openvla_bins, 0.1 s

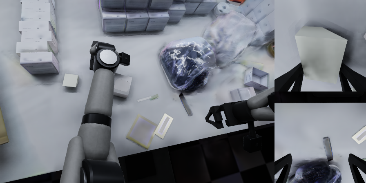R 284 89 531, -20 31 93, -96 12 -25, 89. L -163 -118 634, -36 13 92, -4 99 -15, 53. Camera 608, 19 -30 -93

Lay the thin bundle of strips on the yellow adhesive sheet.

128 128 128 128 128 128 252 128 128 128 128 128 127 35
